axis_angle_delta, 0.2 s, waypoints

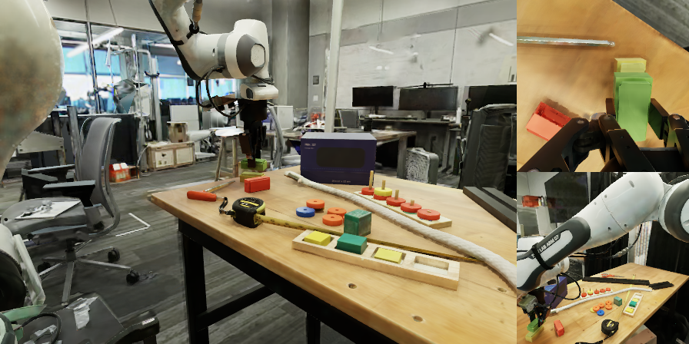R 619 378 59, 7 8 -100, 88 47 9, 32. Camera 58 -288 220, 64 74 -21, 75 -66 -1

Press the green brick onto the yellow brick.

position: 0.2 0.3 -0.9; rotation: 0.32 0.07 0.94 0.4; gripper: 0.0
